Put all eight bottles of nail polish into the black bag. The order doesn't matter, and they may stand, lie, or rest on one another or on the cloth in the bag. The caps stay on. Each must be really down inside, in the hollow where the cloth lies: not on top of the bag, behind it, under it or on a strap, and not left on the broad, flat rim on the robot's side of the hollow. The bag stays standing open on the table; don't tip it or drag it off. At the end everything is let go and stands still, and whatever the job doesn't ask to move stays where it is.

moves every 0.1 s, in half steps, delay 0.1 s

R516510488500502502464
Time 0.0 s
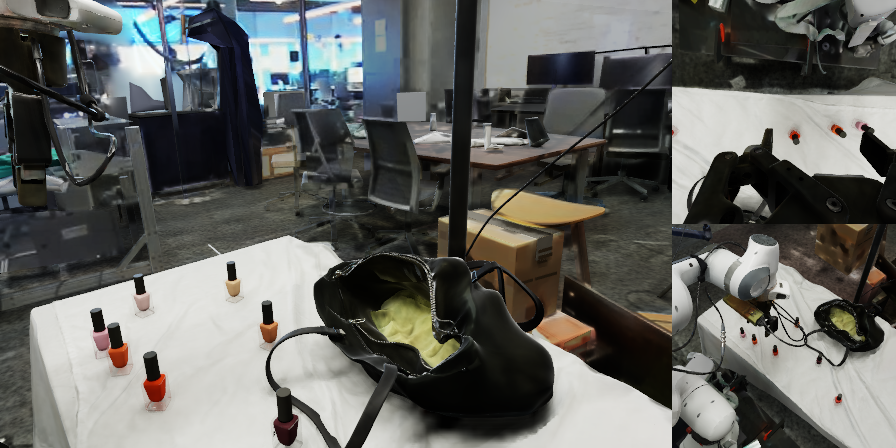C519 R420533368486599492443499582086e343442293

R531520476498504502464
R553530463499508504467
R571538453497510507476
R581544449498510509486
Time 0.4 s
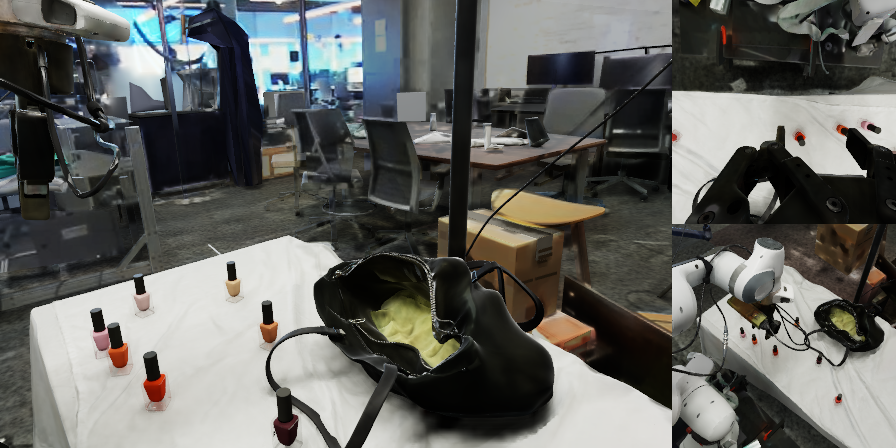C519 R423535365484598492446498584059e345441294

R583544450496510511500
R583544452496512511500
R586540454494512512500
R588538455494514512500
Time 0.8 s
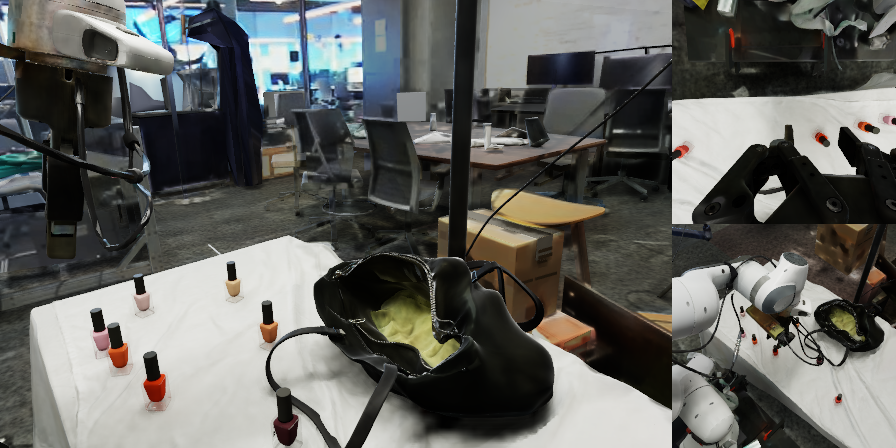C519 R433542357478597493453496588050e352439299

R588536455495514513500
R588538455495516513500
R590538455493516514500
R590540453493516514500
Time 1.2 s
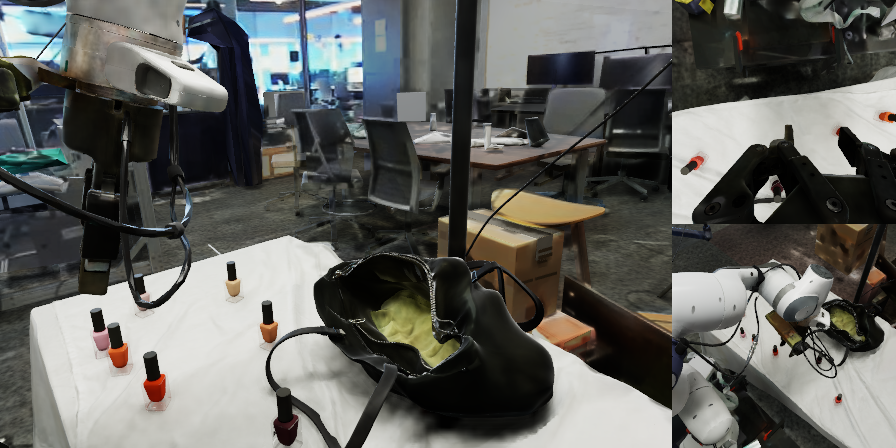C519 R443548350471595493462495592050e363437305

R590540453493516516500
R589540451493518516500
R589540451494518518500
R585538452494518518500
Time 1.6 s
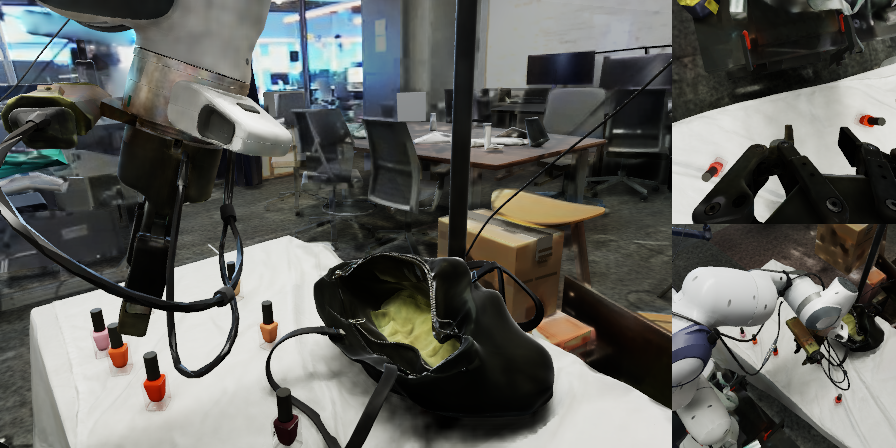C519 R455554342464593494472495596050e377437310

R583538452494518520500
R580536455495518522500
R580536457497518521500
R581538459499518521500
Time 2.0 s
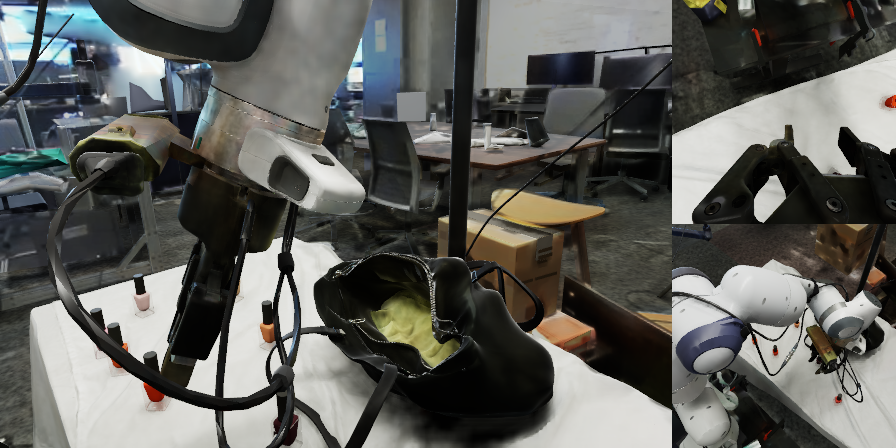C519 R466561334457590495482498598050e392441315

R581538459498518519500
R579538459498518519500
R579538459498518519500
R579540459500516518500
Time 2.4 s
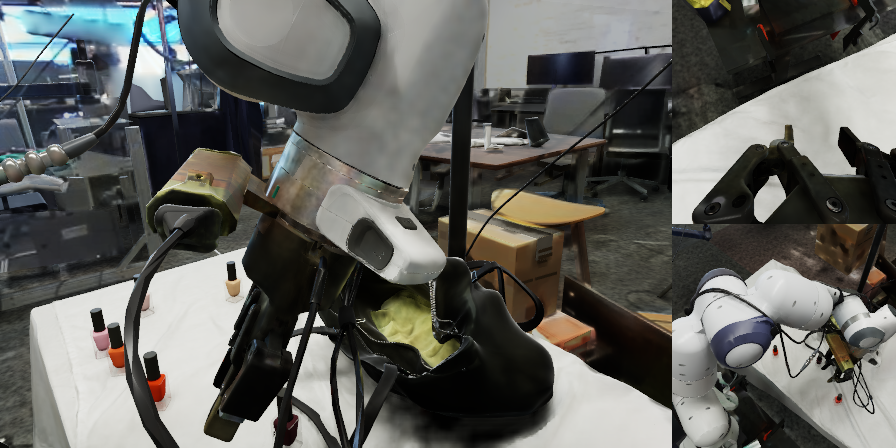C519 R476567327450587497492499600050e406447317

R577540460500514516500
R559530472501510512500
R552526476502508510500
R545520479502508510500
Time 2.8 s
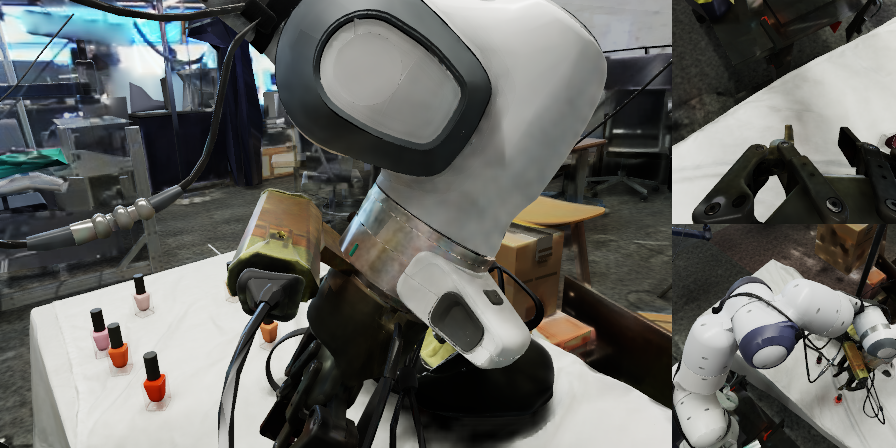C519 R485574320445584499499501600050e418455318

R541516480504506509500
R537512481504506507500
R531512485504504507500
R526510488503504505500
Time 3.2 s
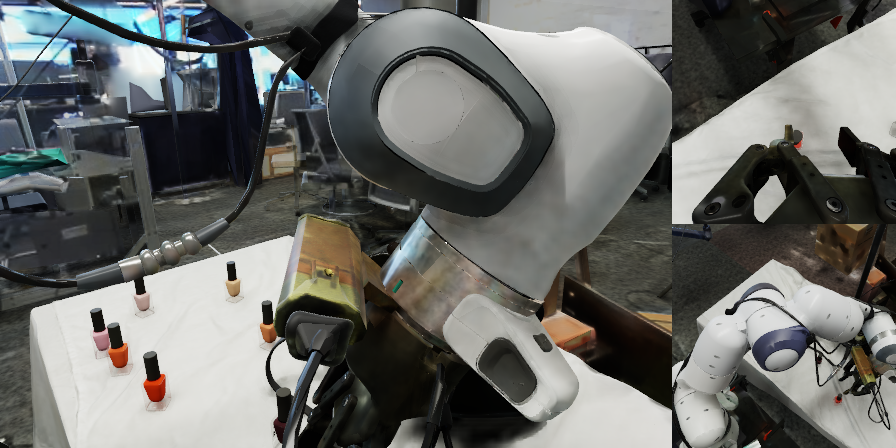C519 R489577316443582500503501600050e424460318

R521508491503502505500
R519506492503502505500
R517504492503502503500
R516504490505502503500
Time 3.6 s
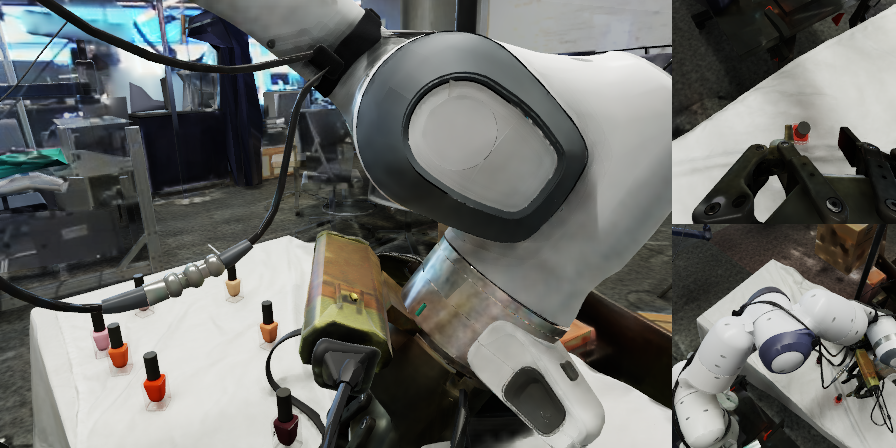C519 R492580314442581500504502600050e427464318

R515502493505502503500
R511500495505502503500
R508496498
R506494501
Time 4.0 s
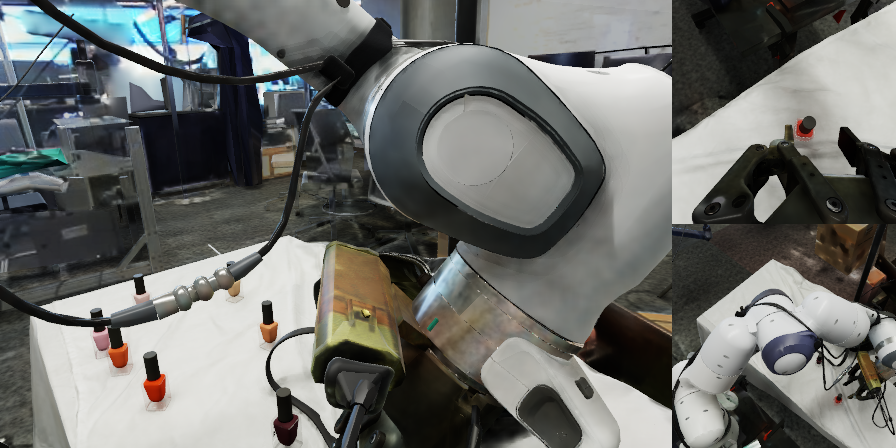C519 R493581313442581501504502600050e429465317

R507492503
R505492503
R504494501
R504498499
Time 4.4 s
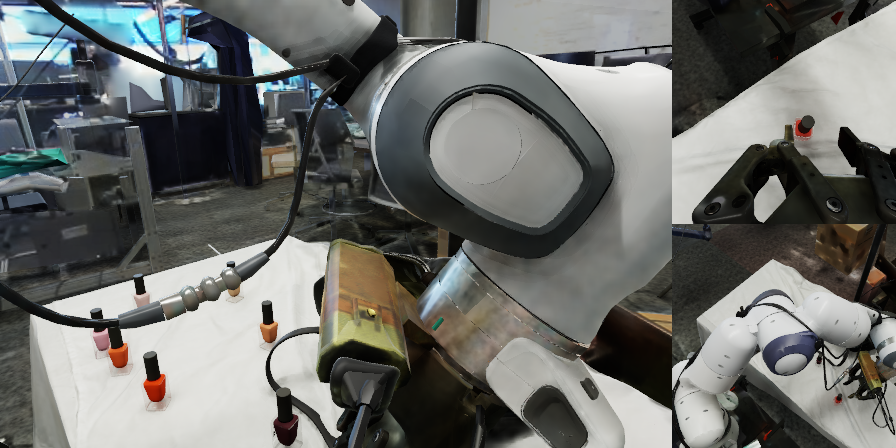C519 R493580313441581502504501600050e429466317

hold
hold
hold
hold
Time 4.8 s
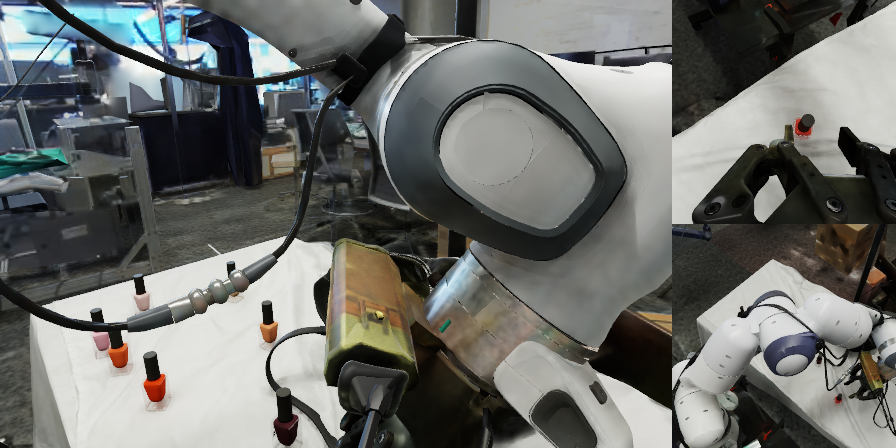C519 R494580313441580503505500600050e430466317

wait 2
R490518500
R482536502
R482536502
R480544501
R480544503
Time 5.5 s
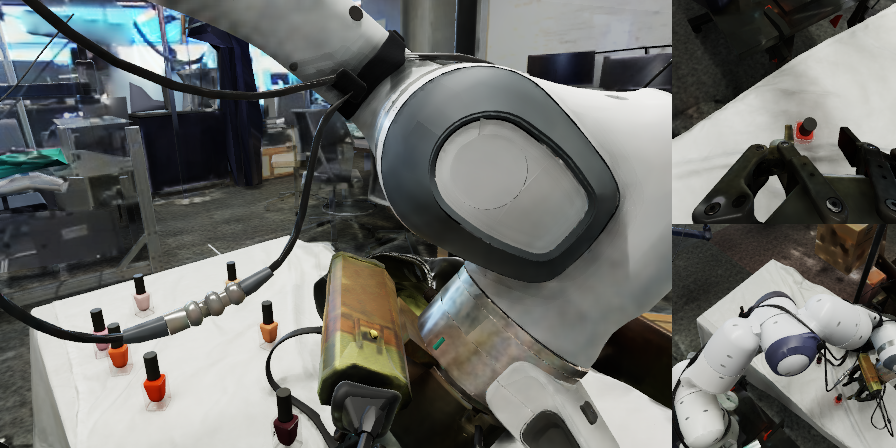C519 R492583313439579503505500600050e431467317

R480540503
R482536504
R485528506
R487524507499500496488
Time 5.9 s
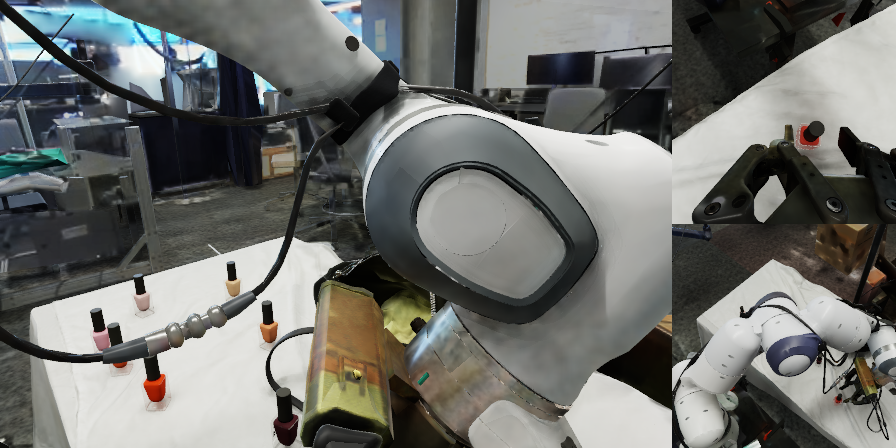C519 R490588312439579503505500600050e431468318

R488524509499498496488
R488524509499498494490
R487526507499498494500
R487524507
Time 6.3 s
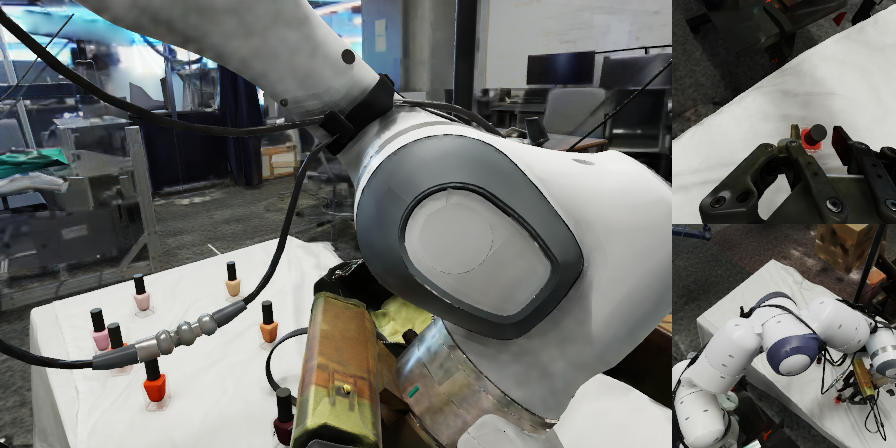C519 R488590313439579503505500600038e431468318

R491518506
R493514506
R495510505
R497510505
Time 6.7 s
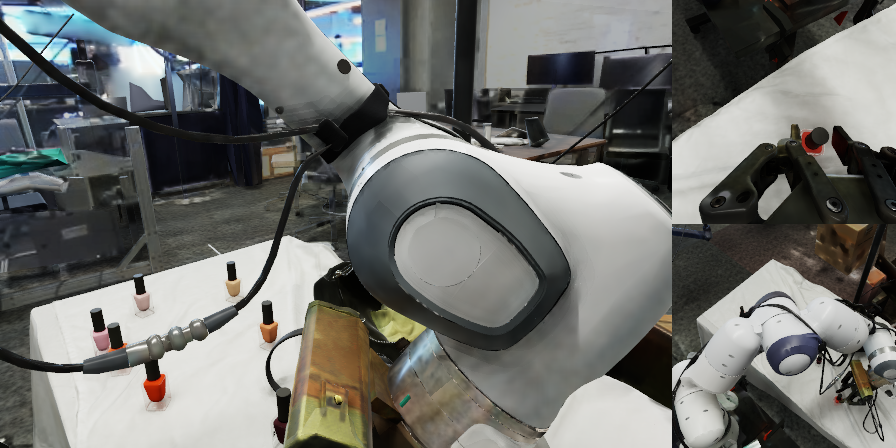C519 R487592313438579503505500600038e431468318

R497508505
R497508505
R495506505
R495502505
R497496503
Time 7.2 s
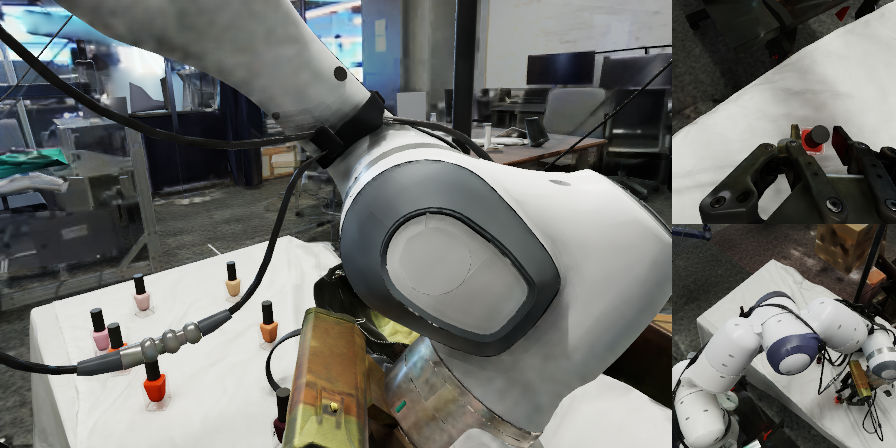C519 R487594313440580502504500600038e431468318

R498492500
R498492498
R500494498
hold
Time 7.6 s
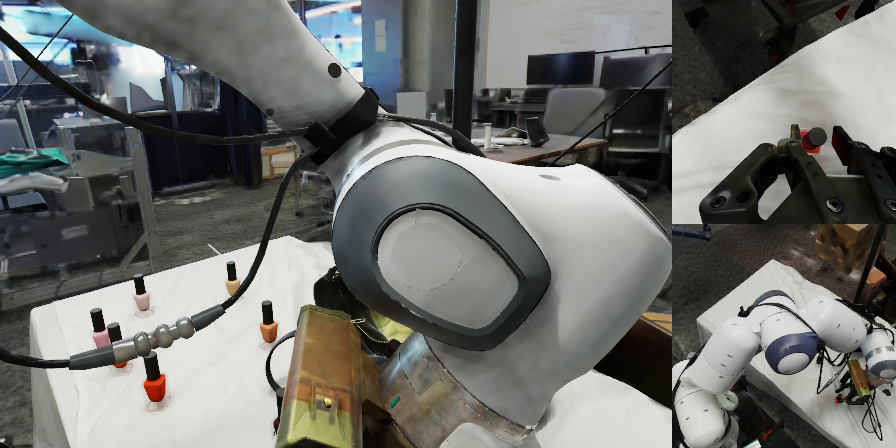C519 R487593314440580502504500600038e430467318

hold
hold
hold
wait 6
R502502498500500500463
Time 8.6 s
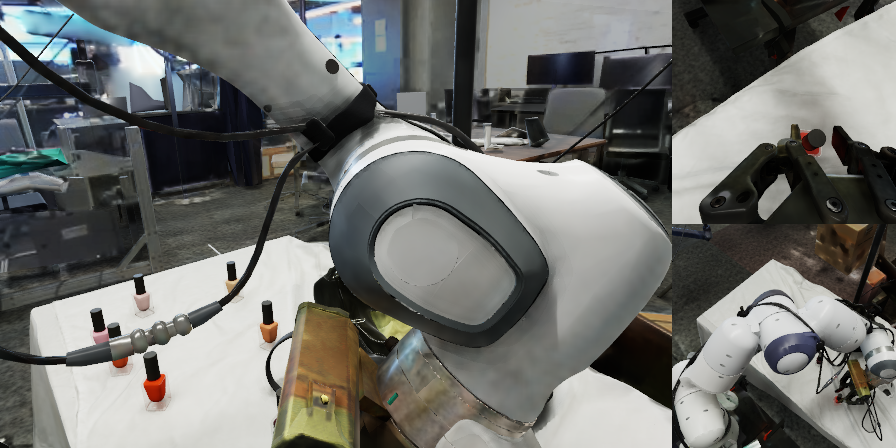C519 R487593314441580502504500600038e430467318

R502502498500500500463
R502502498500500500465
R502502498500500500475
R500502500500500500483
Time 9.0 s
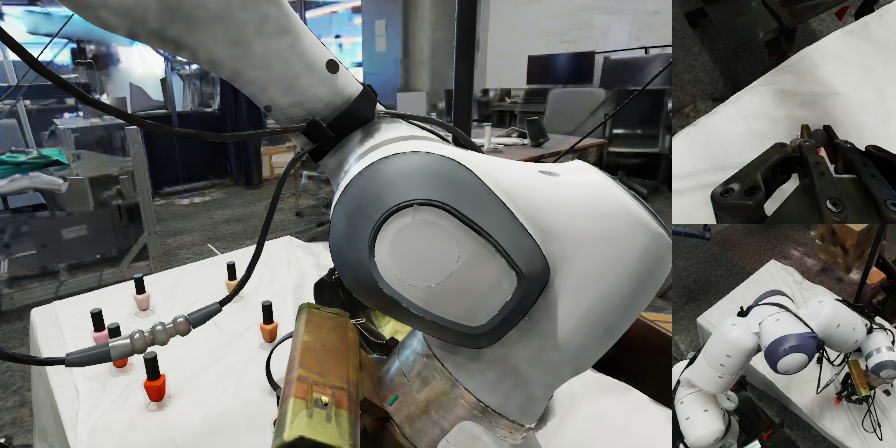C519 R487593313441580503504500600017e430466318

R500502500500500500483
R500502500500500500483
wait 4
R501484504
R502468508
R502446526503498495490
R504424542504496491490
R502414561507494486490
R496412573510494481490
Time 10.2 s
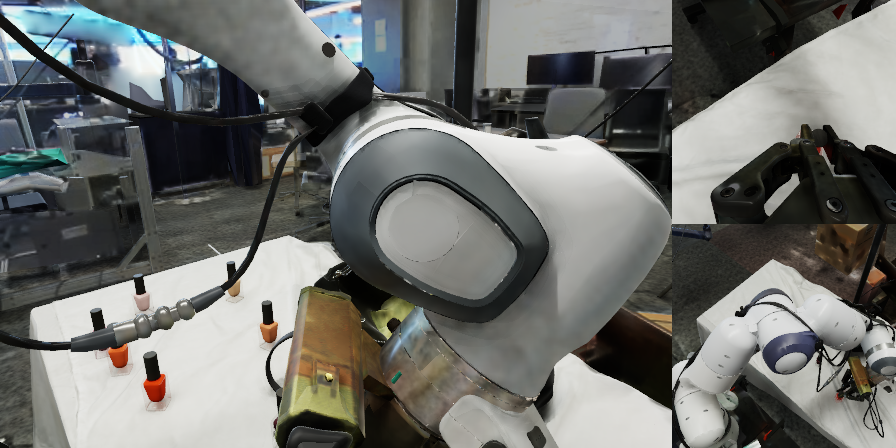C519 R489589316443582503503499600017e428464318

R490420580512492479490
R487430585513492475490
R484440590517492474490
R484444592518492471490
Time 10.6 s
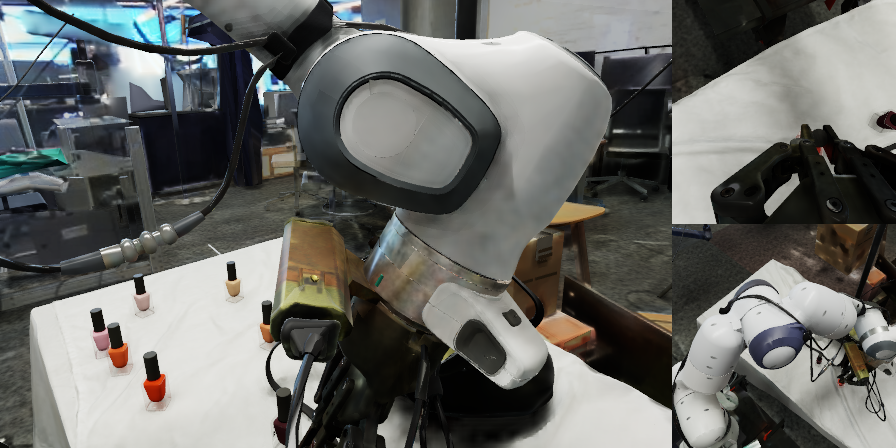C519 R491579327452588503497495600017e420457319

R483448594520490471490
R484450592521490468490
R484452592523488468490
R484454592523486468490
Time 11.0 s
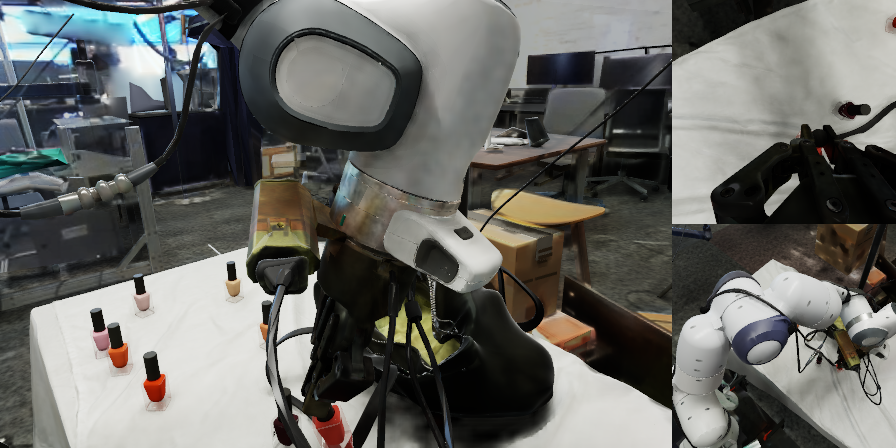C519 R493574341467594507491489599017e412451320

R484456590525484467490
R484458590525484467490
R484460590523484466490
R486460589523484466490
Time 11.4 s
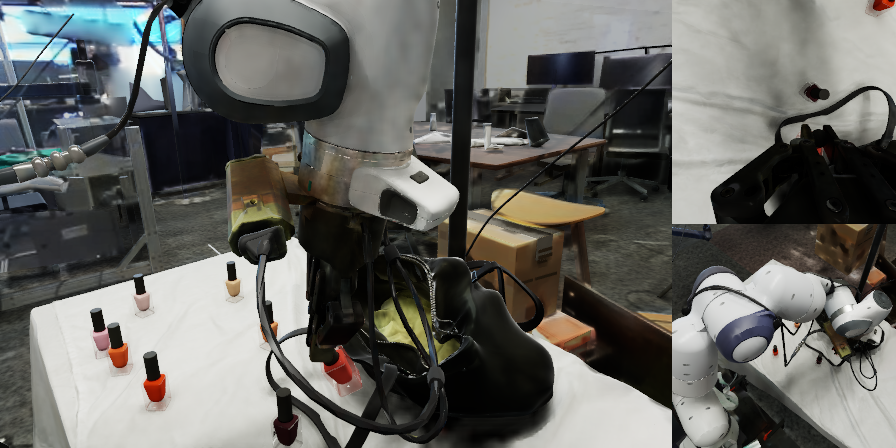C519 R494569355482597514481482597017e404446320

R486462589523484468490
R488462589521486468490
R489466587520486471490
R491468586520486471490
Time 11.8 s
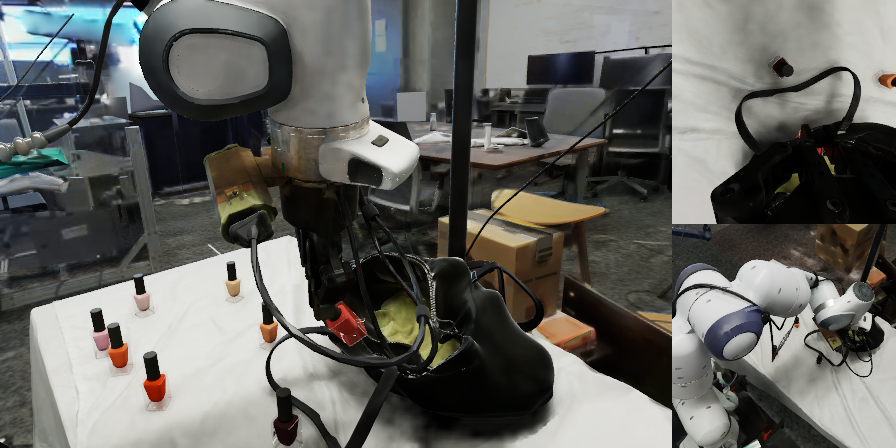C519 R495565369498597523471478593017e398443321

R493470586518486473490
R494474581517486474490
R493478557512490483490
R495482548511492485490
